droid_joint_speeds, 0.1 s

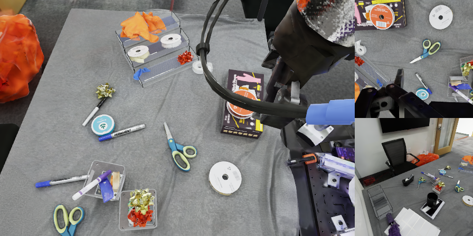R joints -6 -28 1 -133 -9 109 7, 419 -74 446, 6 -15 -99, 20 97 -14, 87. Camera 539 137 742, 3 -46 -89, -100 -7 0

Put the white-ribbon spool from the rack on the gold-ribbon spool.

[-0.15, 0.26, -0.22, -0.12, -0.10, 0.48, -0.02, 0.00]
